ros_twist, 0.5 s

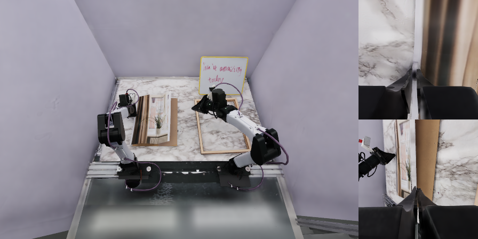R 340 -63 185, 58 63 -52, 4 -66 -75, 2. L 394 358 22, 61 1 -79, 6 -100 3, 8. Camera -187 38 959, 49 -1 -87, 0 -100 1

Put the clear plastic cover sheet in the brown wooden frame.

right_twist: {linear: {x: -0.009, y: -0.046, z: 0.095}, angular: {x: -0.35, y: -0.06, z: 0.04}}
right_gripper: {position: 0.000}
left_twist: {linear: {x: 0.000, y: 0.004, z: 0.019}, angular: {x: 0.00, y: 0.01, z: 0.00}}
left_gripper: {position: 0.000}
